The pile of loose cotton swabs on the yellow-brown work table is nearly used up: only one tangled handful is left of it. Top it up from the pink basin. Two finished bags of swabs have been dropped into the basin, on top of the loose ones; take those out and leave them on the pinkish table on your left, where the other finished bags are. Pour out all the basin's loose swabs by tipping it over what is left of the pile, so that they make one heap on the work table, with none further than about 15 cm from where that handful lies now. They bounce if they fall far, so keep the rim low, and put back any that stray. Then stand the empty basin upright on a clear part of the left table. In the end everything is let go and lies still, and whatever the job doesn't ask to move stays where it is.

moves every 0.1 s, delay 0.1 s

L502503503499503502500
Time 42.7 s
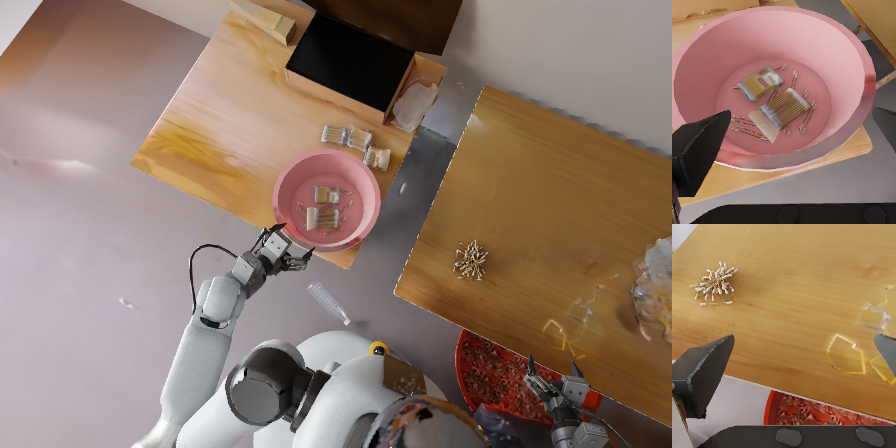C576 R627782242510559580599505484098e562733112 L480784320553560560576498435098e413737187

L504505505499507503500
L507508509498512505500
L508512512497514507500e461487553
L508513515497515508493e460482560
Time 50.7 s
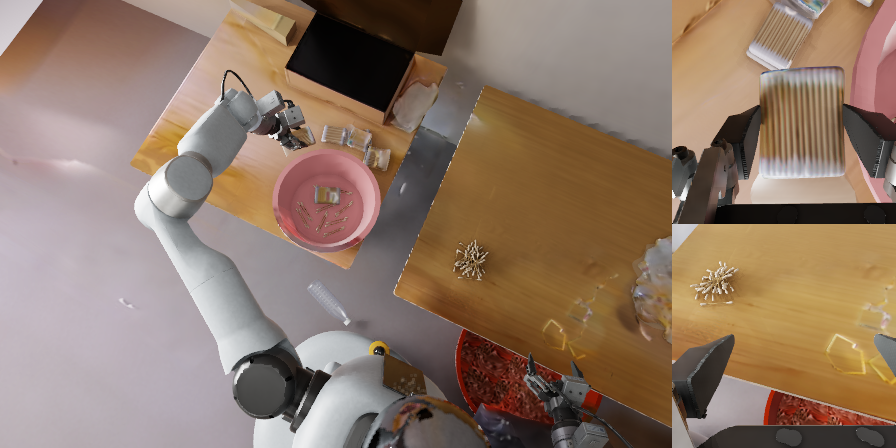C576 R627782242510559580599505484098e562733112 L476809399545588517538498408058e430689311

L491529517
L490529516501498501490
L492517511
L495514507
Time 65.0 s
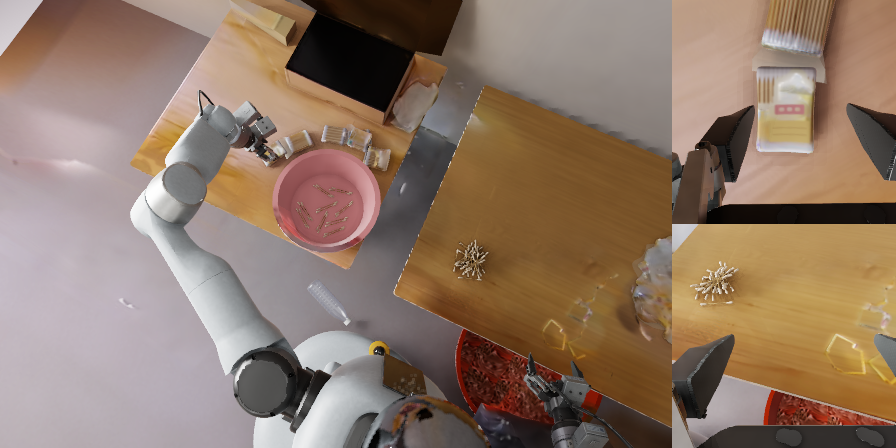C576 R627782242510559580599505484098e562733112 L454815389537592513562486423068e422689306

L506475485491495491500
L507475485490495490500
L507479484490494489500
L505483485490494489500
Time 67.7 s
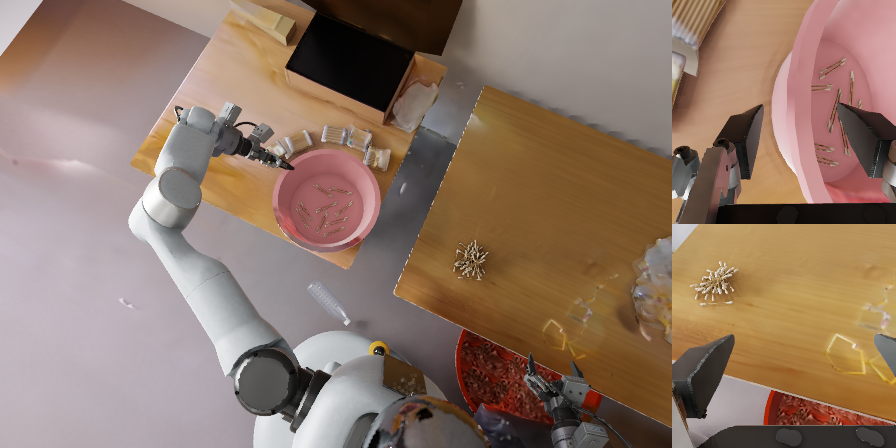C576 R627782242510559580599505484098e562733112 L468808374567574493561440447056e421695306

L511511499
L506506499
L505505500
L507506500e508499506
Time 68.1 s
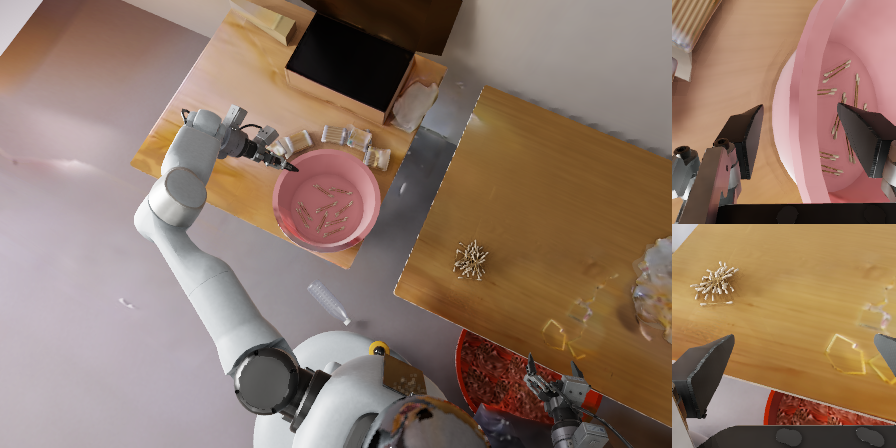C576 R627782242510559580599505484098e562733112 L471811373567574493560440447056e423696308

L506506500e509499506
L503506499
L503505500
L504505500
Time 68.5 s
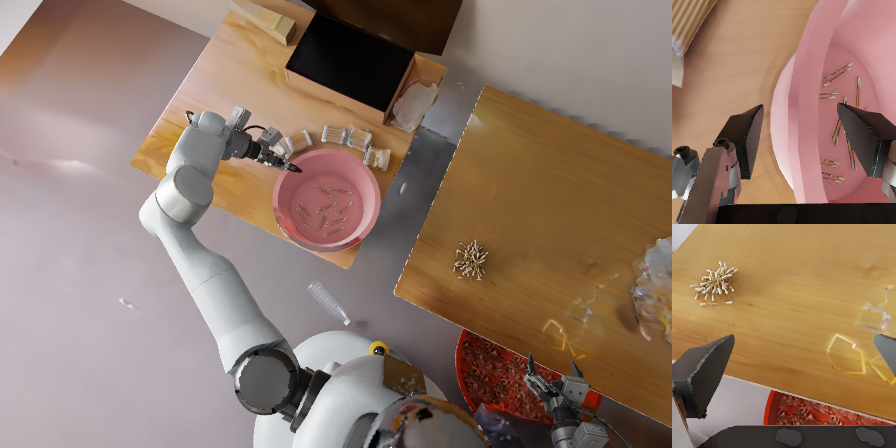C576 R627782242510559580599505484098e562733112 L473813373567574493560440447056e425696309

L504505500
L504504500
L502502500501500500460
L502500501501500500460
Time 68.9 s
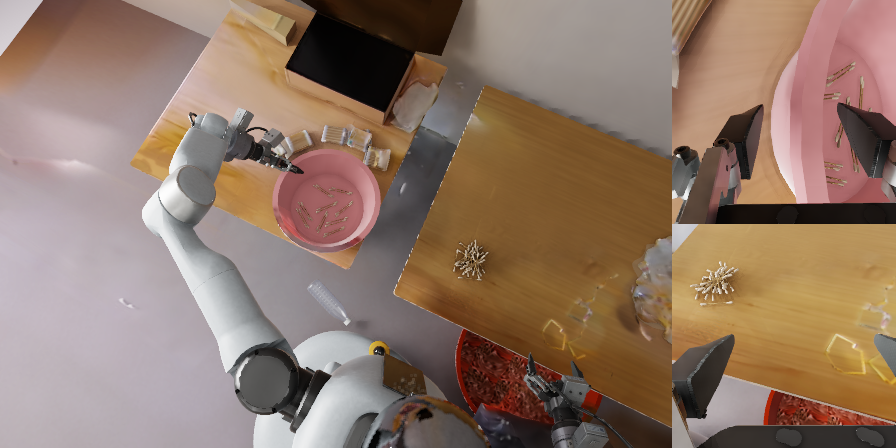C576 R627782242510559580599505484098e562733112 L474814373567574493560441447035e426697309

L501499500500500500460e504498503
L500500501500500500475e504499503
L499501500500501500479
L499501500500500500479
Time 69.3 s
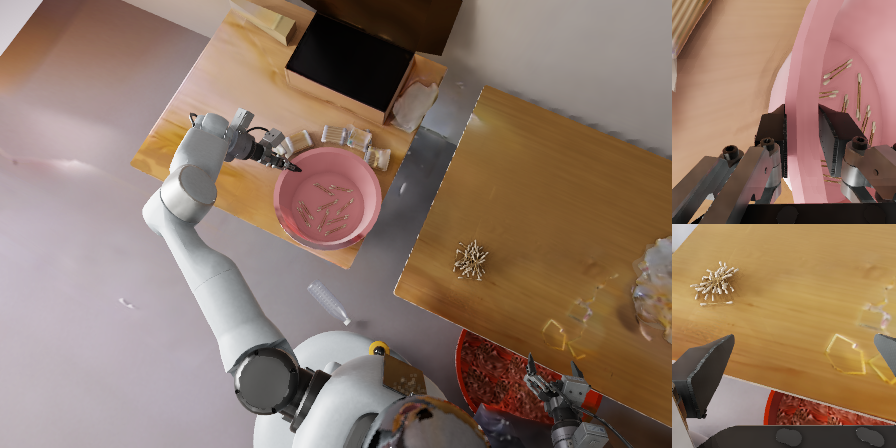C576 R627782242510559580599505484098e562733112 L474814373567574493560440447022e426697309

L500501500500500500479
hold
hold
hold
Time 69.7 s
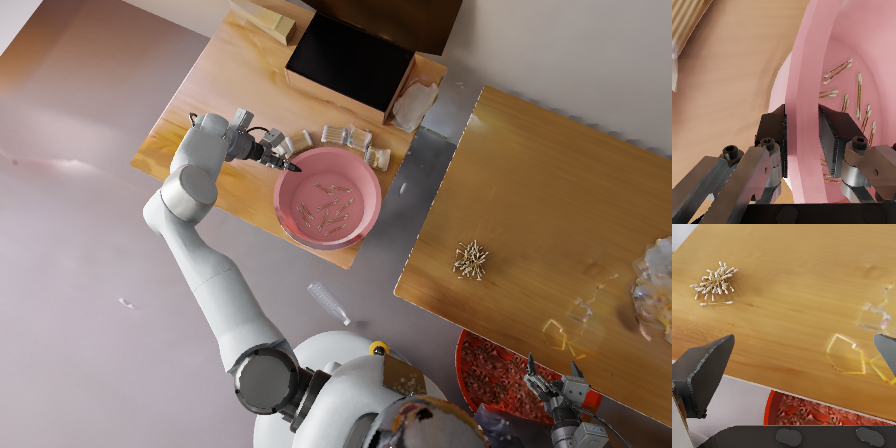C576 R627782242510559580599505484098e562733112 L474814373567574493560440447022e426696309

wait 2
L502493499
L504486499500501500490
L510475498501502500490
L516467497502503500490
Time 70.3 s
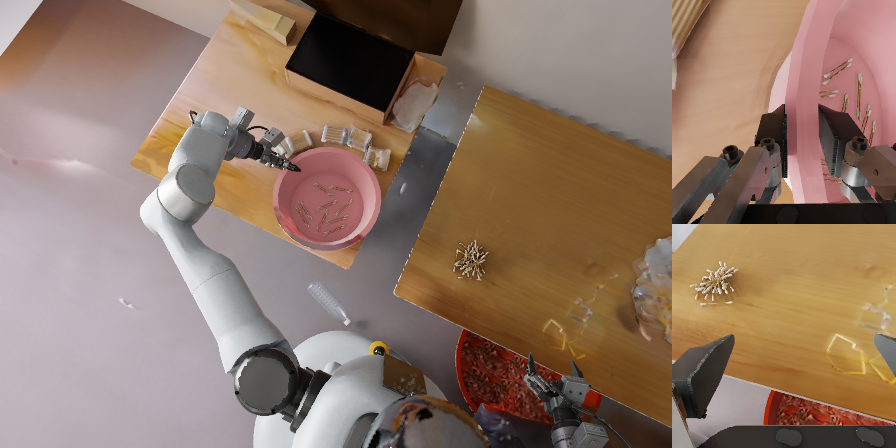C576 R627782242510559580599505484098e562733112 L474810373565575493561442446022e425693309

L526469494502505499490
L532476492503506499490
L535480490503507500490
L536481490503507501490
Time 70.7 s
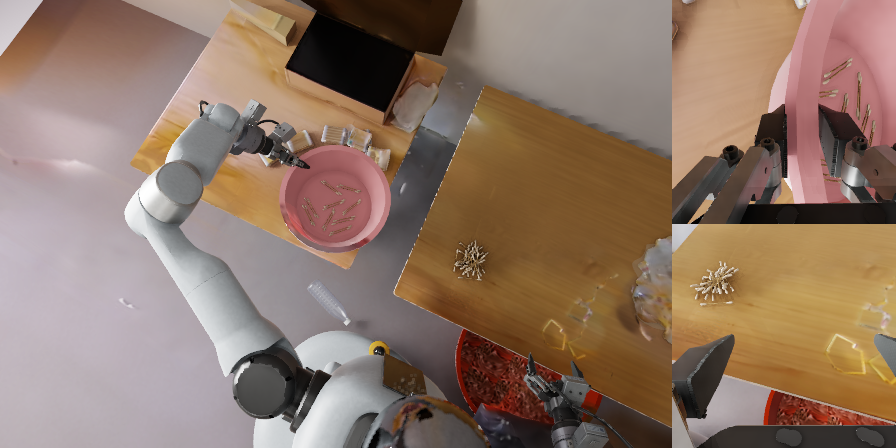C576 R627782242510559580599505484098e562733112 L485800370563577491557447438022e423684307

L536482490504508501490
L537482490504508500490
L536483490504507500490
L537482491505507500490e511482503
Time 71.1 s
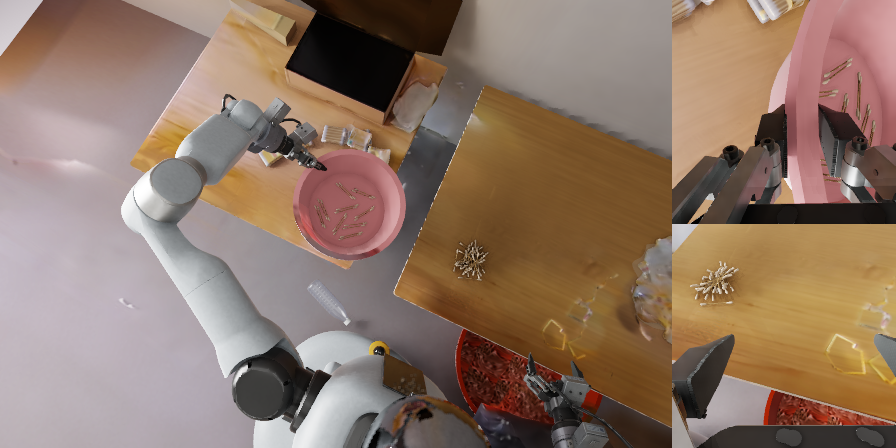C576 R627782242510559580599505484098e562733112 L496796367560580490553452430022e425679307

L537481491505508500490e512481503
L536482490505508501490
L535483490505508501490
L537481490506508500490
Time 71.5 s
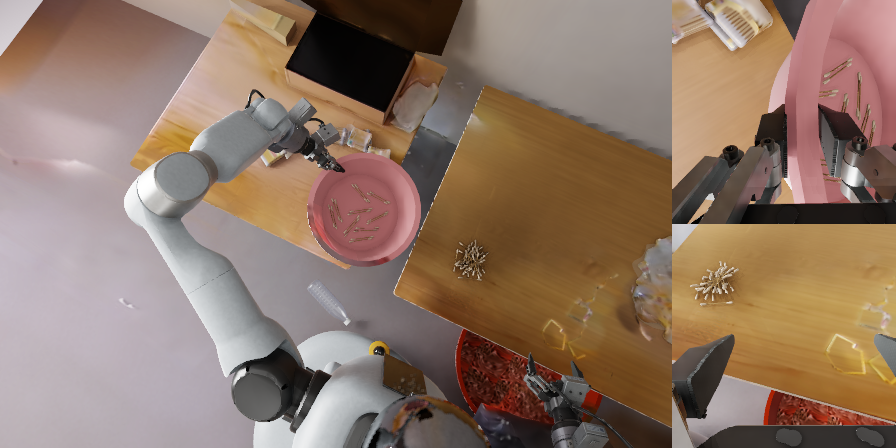C576 R627782242510559580599505484098e562733112 L509791364556582490546459421022e429673308

L536482491506508500490
L536483490506508500490
L537482491507508500490
L536481490507508500490e516483502
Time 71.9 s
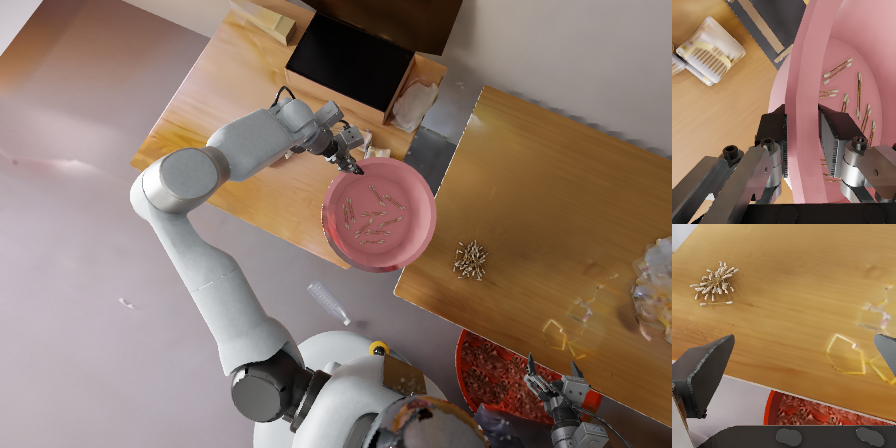C576 R627782242510559580599505484098e562733112 L522786361553584492538468413022e434668309

L536482490507508500490e518482502
L535483490507507500490
L535483490507507500490
L536481490507508499490
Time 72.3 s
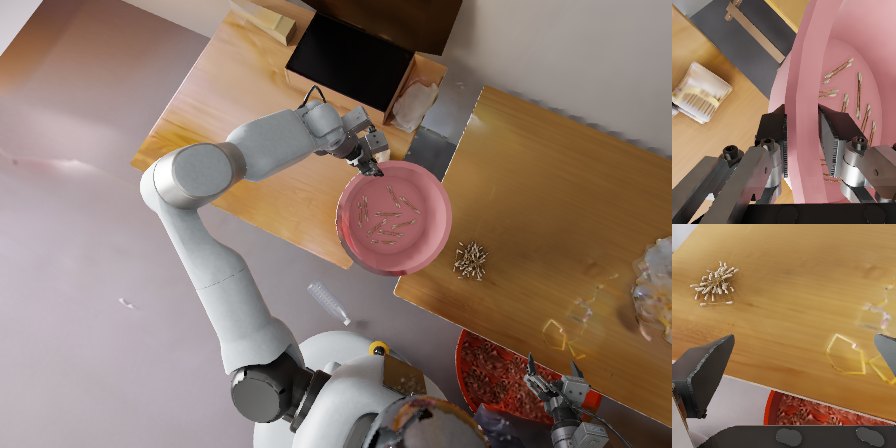C576 R627782242510559580599505484098e562733112 L537780357551586496528479406022e441662310

L536481491507508499490
L535483491507507499490
L536482490508508499490
L535483490508508499490
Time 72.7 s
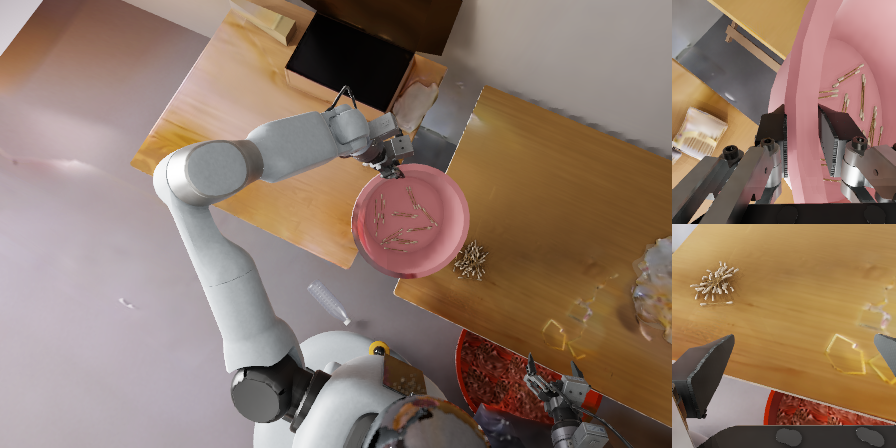C576 R627782242510559580599505484098e562733112 L548775355550586500520488403022e447658310

L535483491508508499490
L535483491508508499490
L535483491508508498490
L535483491509508498490
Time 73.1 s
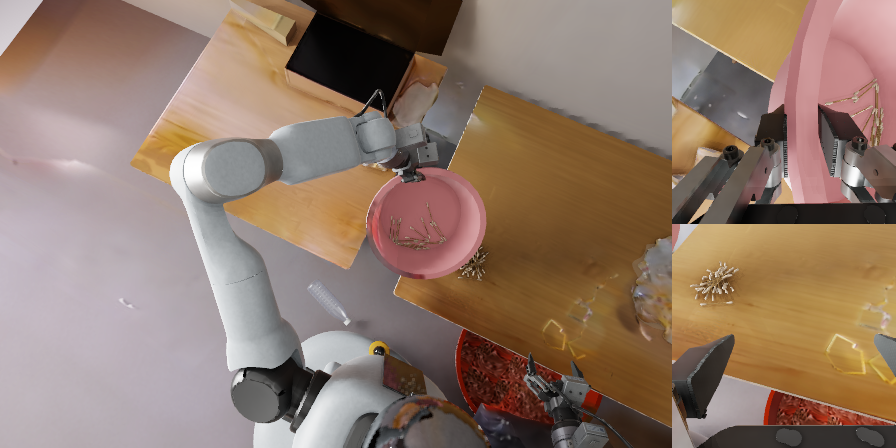C576 R627782242510559580599505484098e562733112 L561770352551586505509500400022e454654311

L535484491509507498490
L537484490508508497490
L536485490508508497490
L535486491509508497490
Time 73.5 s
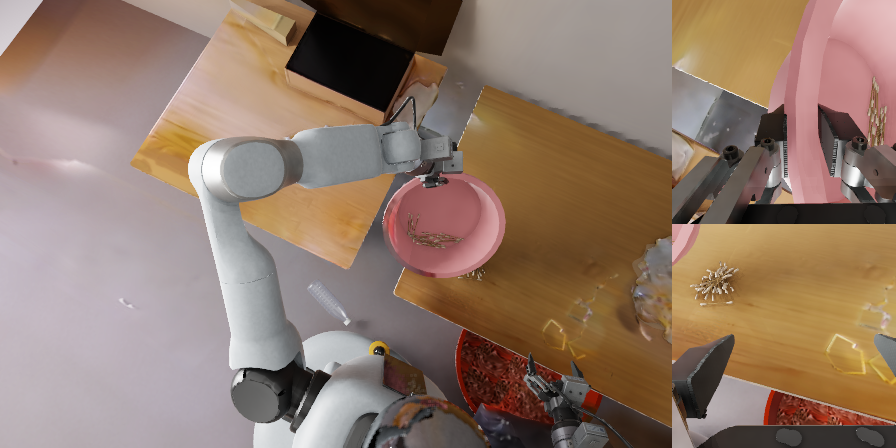C576 R627782242510559580599505484098e562733112 L575765349554584510499512401022e462652311

L535487491509508497490
L535487490509508497490e515502502
L536487490509508497490e515503503
L536488490508507496490
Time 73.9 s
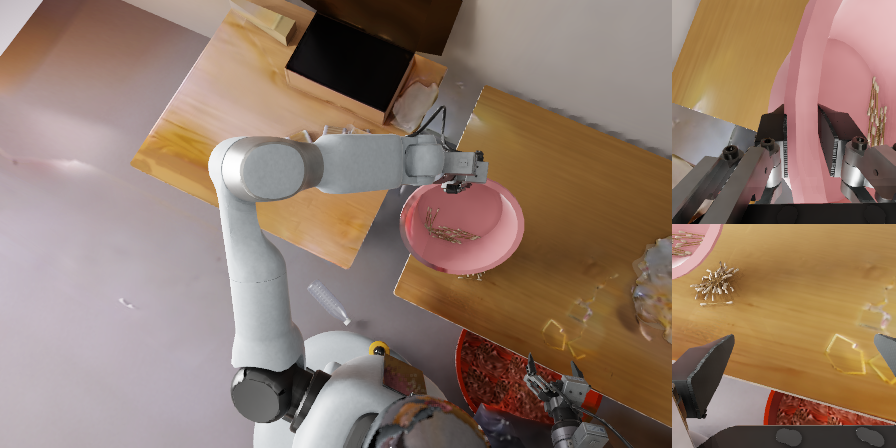C576 R627782242510559580599505484098e562733112 L588761346557581515488526404022e469652311

L536489491509507496490
L536489493509508496490
L537489491509508495490
L536489493509507494490
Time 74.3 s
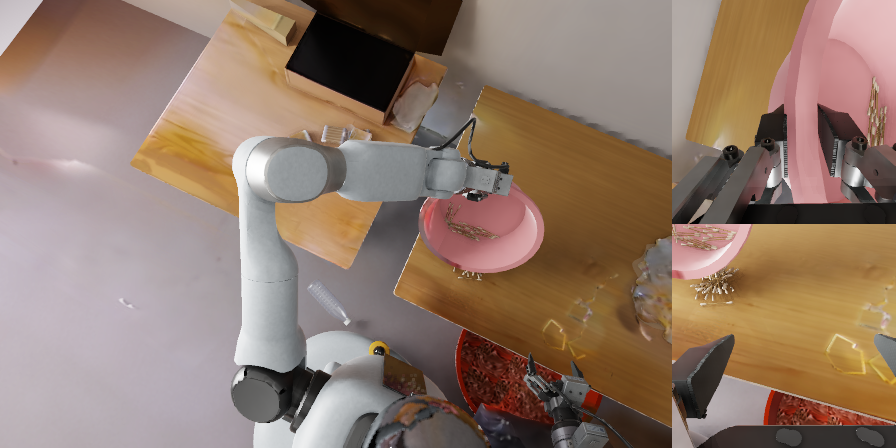C576 R627782242510559580599505484098e562733112 L602759342563575519480539410022e477653312

L522492495505505496490e505509504
L519492496504504497490e503510505
L521492497506504497490
L524491495506504496490
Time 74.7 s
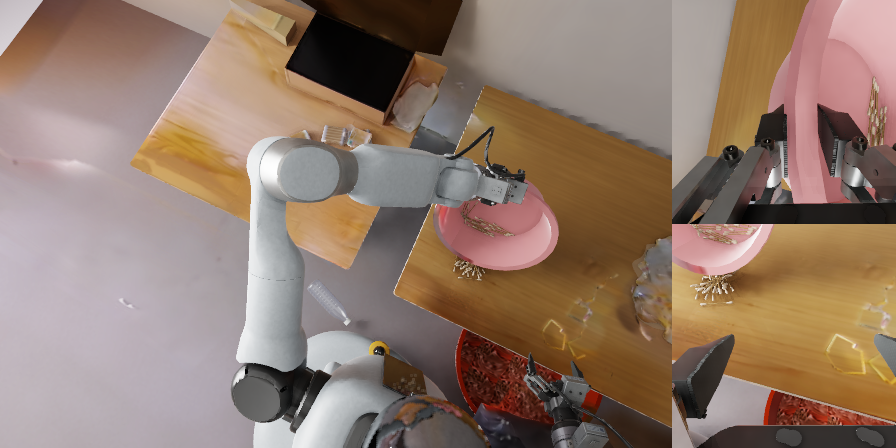C576 R627782242510559580599505484098e562733112 L611757340567571520475547415022e481656313

L515492496503503497490
L512493499503502498490e500509504
L514493498503503498490e500511505
L513493497502502497490
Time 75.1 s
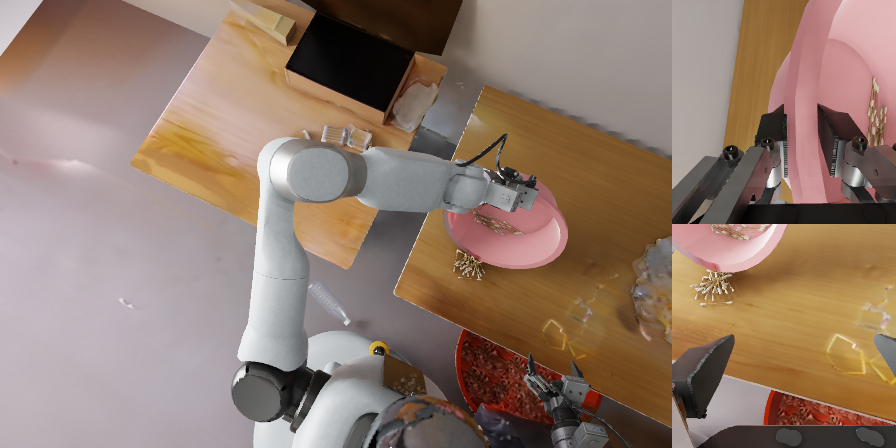C576 R627782242510559580599505484098e562733112 L616757339570569520473551419022e484658314

L511492499502502497490
L510493498502502498490
L509493499
L509493499502501498490e498509504
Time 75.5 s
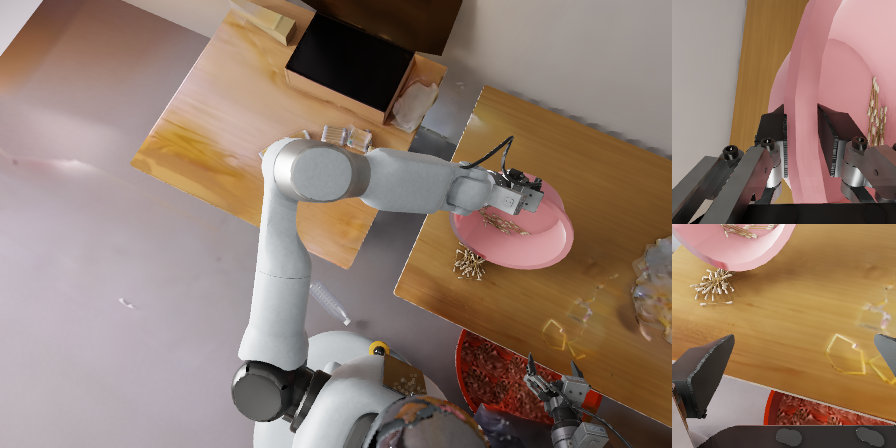C576 R627782242510559580599505484098e562733112 L619756338571567520472553420022e485660315

L509493500502502498490e496511505
L507494500501501498490
L505493501
L504494500
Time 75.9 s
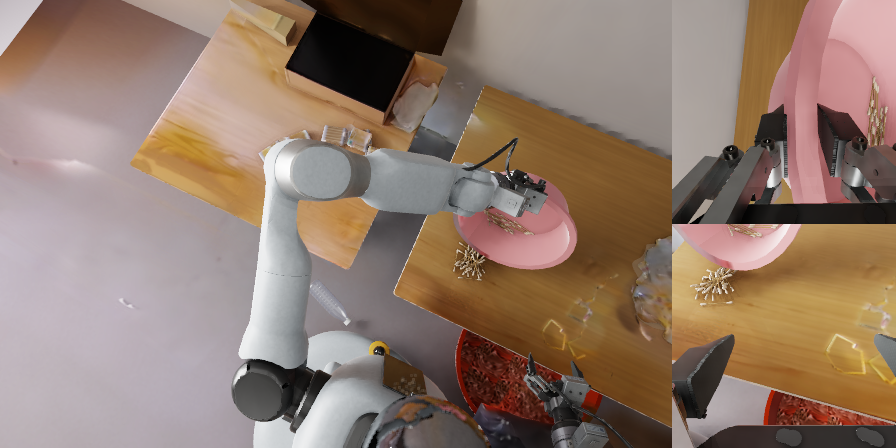C576 R627782242510559580599505484098e562733112 L621756338572566520472555422022e485662316

L503494500
L503494500
L503494500
L503494500
